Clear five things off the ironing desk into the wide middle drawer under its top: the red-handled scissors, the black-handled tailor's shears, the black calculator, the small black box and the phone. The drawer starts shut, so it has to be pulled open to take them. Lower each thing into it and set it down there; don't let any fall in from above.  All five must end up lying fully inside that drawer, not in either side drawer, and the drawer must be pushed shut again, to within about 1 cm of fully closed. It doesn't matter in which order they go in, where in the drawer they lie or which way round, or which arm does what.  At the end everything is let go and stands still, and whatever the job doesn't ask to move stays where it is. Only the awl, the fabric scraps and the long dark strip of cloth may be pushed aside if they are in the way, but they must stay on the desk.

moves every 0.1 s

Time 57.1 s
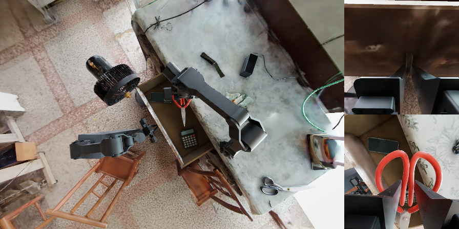C585 R513653284502600503598497520018 L475713247572555542551497414006

R482502458501450500490
R484503458501449499490
R487513458501450499490
R488523458501451500490
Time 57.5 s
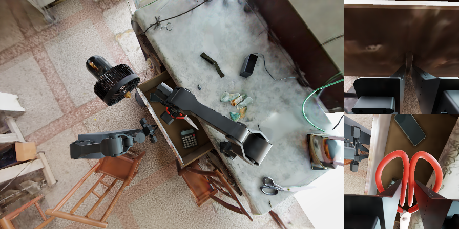C585 R506656268500600503561498579018 L475713247572555542551497414006

R492539470501465500490
R494549481501477500490
R497556494501491500490
R498558498
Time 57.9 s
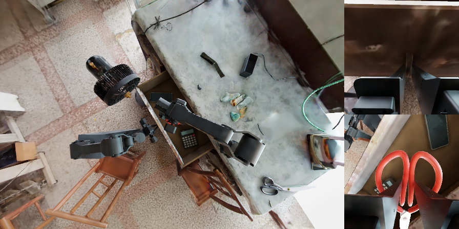C585 R504676261498600502536498593018 L475713247572555542551497414006

R498557501
R498557501
R499557502
R499557501
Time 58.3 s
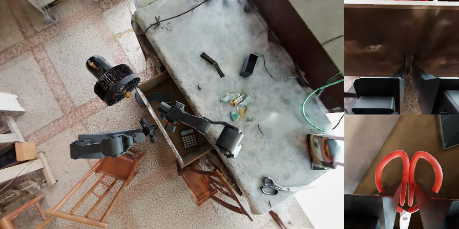C585 R504699261498600502537498593018 L475713247572555542551497414006

R500556502
R500556503
R510541509
R519526515
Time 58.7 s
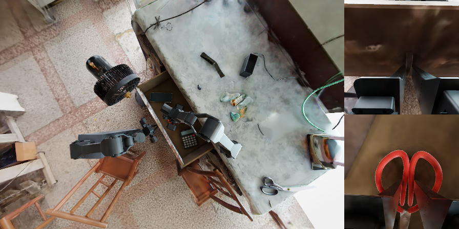C585 R507718263498600503537498593018 L475713247572555542551497414006

R527514519
R529509519500499499490
R525508513
R518509510
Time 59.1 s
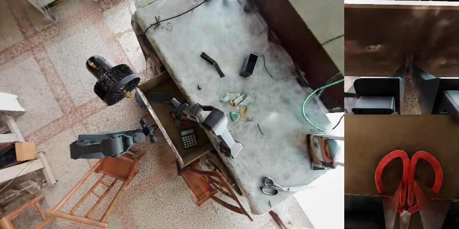C585 R518722269499600502536498593018 L475713247572555542551497414006

R509512504
R502512501
R500508500
R500502500
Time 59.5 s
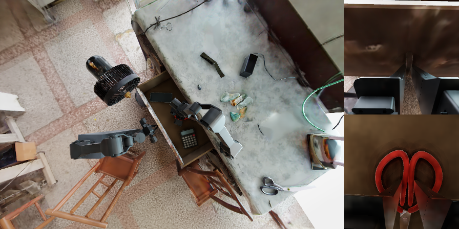C585 R519726270499600502536498593018 L475713247572555542551497414006

R500500500500500500516
R500500500500500500516
R500500500500500500515
hold
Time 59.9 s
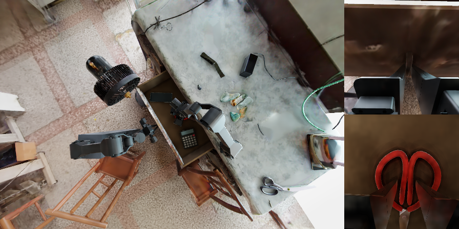C585 R519726270499600502536498593032 L475713247572555542551497414006

hold
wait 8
R498489499
R497477498
R484481492
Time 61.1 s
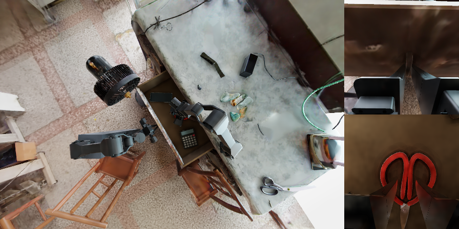C585 R518720269499600502536498593032 L475713247572555542551497414006

R473490485
R467493480
R470491480
R481472485
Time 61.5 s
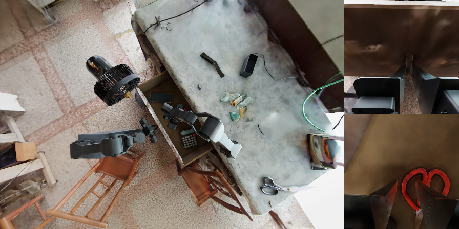C585 R506716262499600502536498593032 L475713247572555542551497414006

R491453491
R498436497
R501428498
R502423499
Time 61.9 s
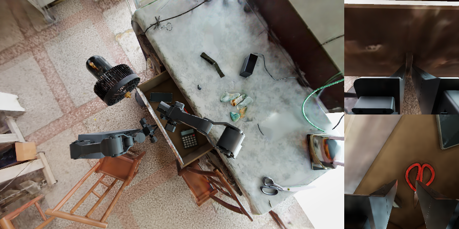C585 R504690261499600502536498593032 L475713247572555542551497414006

R503424499
R506425503500502501500
R510425507500503501500
R525439521500510501507
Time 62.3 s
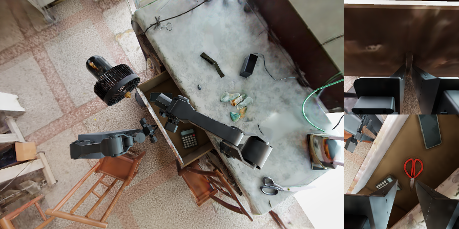C585 R507661264498600503540498592034 L475713247572555542551497414006

R540452534501516501507
R554474541501521502500
R560488541501523502500
R567498535501524502500
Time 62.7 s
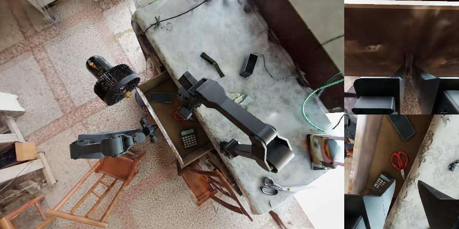C585 R529650279497600505565498576039 L475713247572555542551497414006

R570500530501525502500
R572500521501525502500
R573500516501526502500
R575500507502527501500
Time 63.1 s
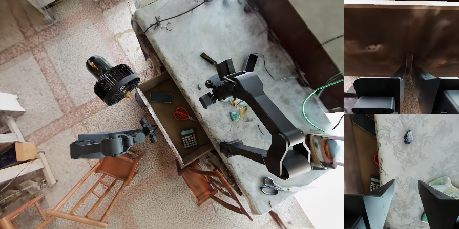C585 R558650286496600508588499548039 L475713247572555542551497414006

R576500501502527501500
R575499492502528501500
R575500486503529501500
R573499480503530500500
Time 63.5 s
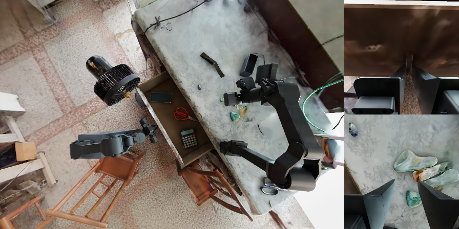C585 R588650282499599512600500510039 L475713247572555542551497414006

R571499476503530500500
R569498469503531500500
R567499464503531500500
R564499459502531499500
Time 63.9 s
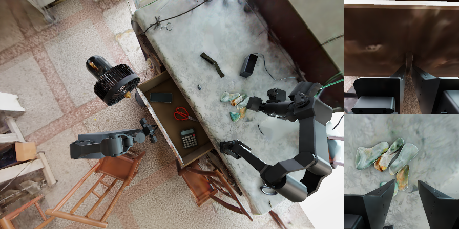C585 R615649268506599515594500467039 L475713247572555542551497414006

R562499455502531498500
R558498450502531498500
R555498446503531498500
R550498442502530498500
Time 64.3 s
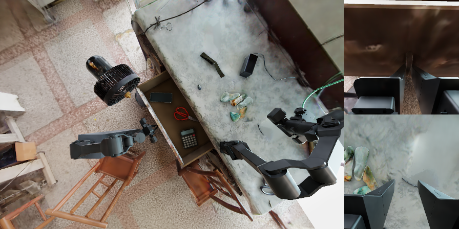C585 R637648247514598514571499430039 L475713247572555542551497414006

R546498439502529498500
R541498436501528497500
R537498434501527497500
R531498431501526498500
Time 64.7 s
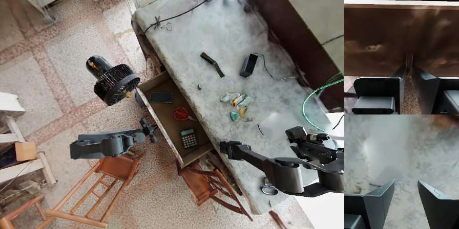C585 R652648221522597508539499408039 L475713247572555542551497414006

R527497428500525497500
R519498426500524497500
R514498425500523497500
R505498424500522498500
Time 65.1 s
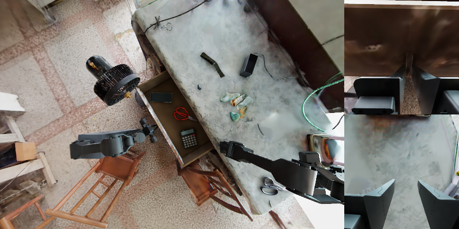C585 R659647191527596500506498400039 L475713247572555542551497414006

R499498424500522498500
R491498427499521498500
R487498430499520499500
R487499448499515499500
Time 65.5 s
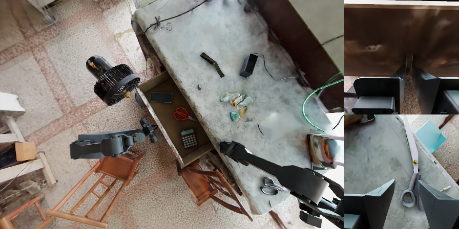C585 R655647163528596491478498403039 L475713247572555542551497414006

R489499463499510499500
R495500484500504500500
R498500494
hold
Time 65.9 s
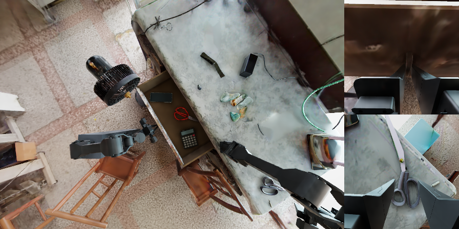C585 R652647157528596489472497404039 L475713247572555542551497414006

hold
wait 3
R502514500
R504528500500501500500
R505539499500503500500
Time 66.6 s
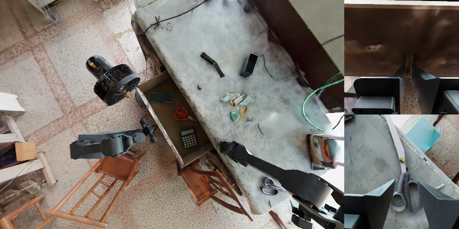C585 R653654157528595490472498404039 L475713247572555542551497414006

R506542499
R506536499
R506527498
R505518498
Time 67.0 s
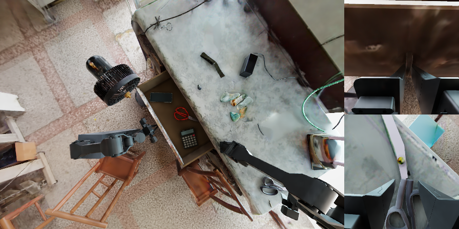C585 R655667157527596489470497405039 L475713247572555542551497414006

R503515498
R501508499
R500502500
R501499500501501500460
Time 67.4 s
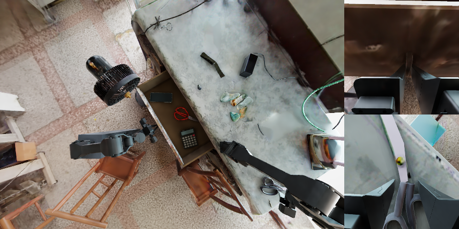C585 R656670157527596489470497405032 L475713247572555542551497414006

R500499499500501500460
R500500499500500500475
R500501500500500500478
R501499500500500500478
R500499500500500500478
R500489499
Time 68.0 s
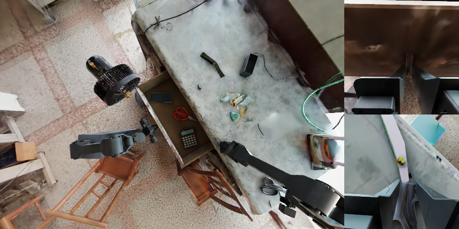C585 R656670157527596489470498405022 L475713247572555542551497414006

R500480500
R500466500
R500459500
R499463500
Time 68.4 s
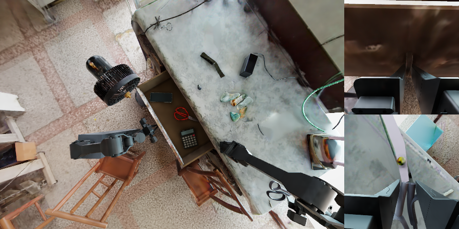C585 R656658157526596490470498405022 L475713247572555542551497414006

R499470501
R500484501
R501493500
hold
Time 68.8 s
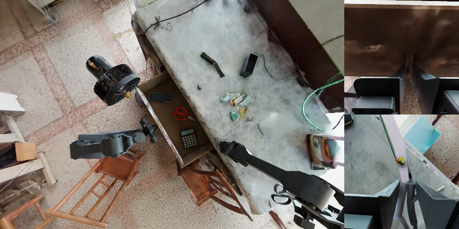C585 R655652157527596489470498405022 L475713247572555542551497414006

hold
R493500518500499499490
R486501536501497500490
R475502558501494500490
R467502569500493500490
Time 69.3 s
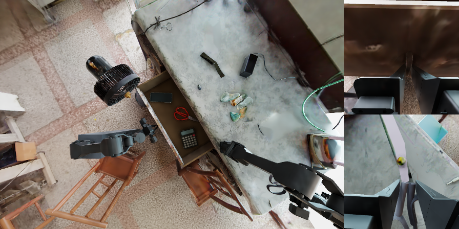C585 R649652173527596491475498403022 L475713247572555542551497414007

R465503576500490500490
R467502577500487499490
R473502580500483499490
R477502581501480500490
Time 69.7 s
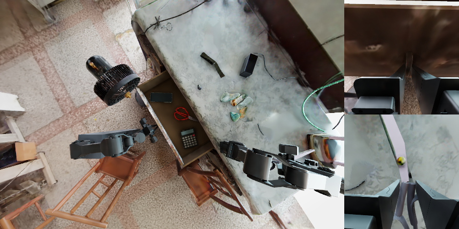C585 R637652205529596497496498400022 L475713247572555542551497414007

R479501582501477500490
R480500582500475500490
R477500580500475500490
R472500579501475500490
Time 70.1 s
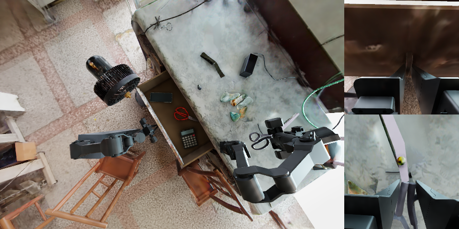C585 R629652237528596507530498405022 L475713247572555542551497414007

R465499576501475500490
R459500574500476500490
R454499570500478500490
R451499568501480500490
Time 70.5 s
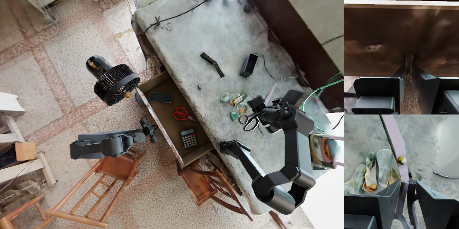C585 R613653267525596515560497420022 L475713247572555542551497414007

R445498562501481500490
R440498559501482500490
R432499549500483500490
R427499542500484500490
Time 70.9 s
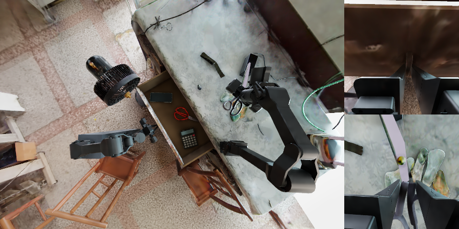C585 R588653289521595521578497437022 L475713247572555542551497414007

R423498531500485500490
R420498525500485501490
R418498514500486501490
R416499507500486500490
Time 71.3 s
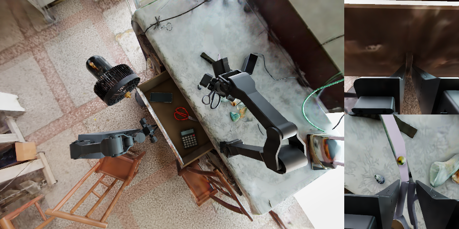C585 R556653298515596525589497455022 L475713247572555542551497414007

R417499496500486500490
R417499490500486500490
R419498481500487500490
R421498475500488500490
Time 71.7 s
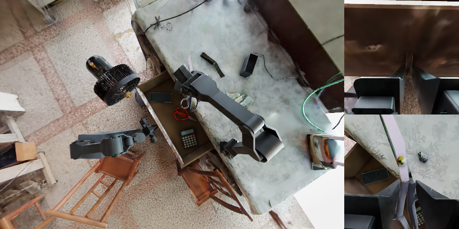C585 R523653293511596527596497472022 L475713247572555542551497414007

R427510469500489500490
R433520467500489500490
R454540475500493500490
R472555485500496500490
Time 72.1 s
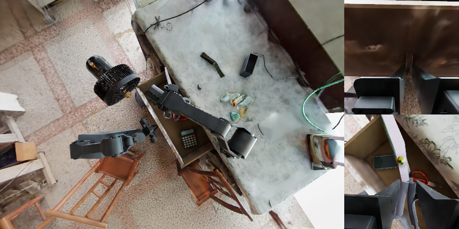C585 R500665282508596528599497485022 L475713247572555542551497414007

R489565496
R496566499
R499565502501503500490
R499564502500506500490
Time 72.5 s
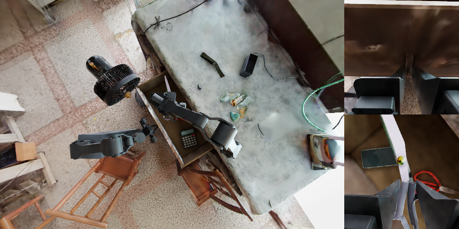C585 R499692282509596528599496483022 L475713247572555542551497414007

R501552503500525501490
R503542503499541501490
R503536504499550501490
R504536504499550501490
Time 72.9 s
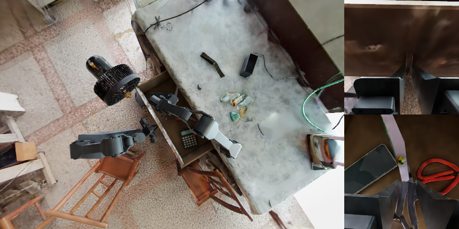C585 R500710282523595520575496434022 L475713247572555542551497414007

R502538502500535501490
R501540502500520500490
R499531501500507500490
R499520501
